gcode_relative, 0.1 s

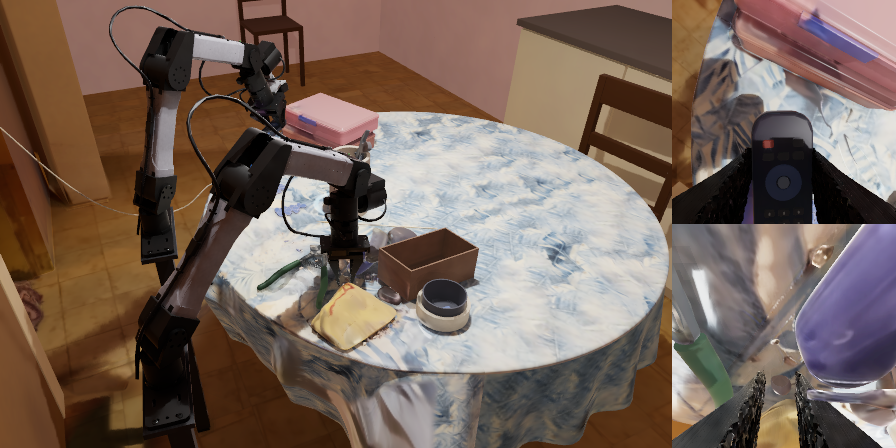R 378 -71 14, -6 -22 -97, 97 -24 -1, 26. L 356 521 123, 34 22 -91, 78 -61 14, 46. Camera 103 -906 770, 24 79 -57, 96 -29 0

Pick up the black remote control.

T1 G91 G1 X-0.5 Y-0.2 Z0.1 A0.2 B-0.1 C0.1 S25.6
T2 G91 G1 X0.0 Y0.0 Z0.0 A0.0 B0.0 C0.0 S40.9
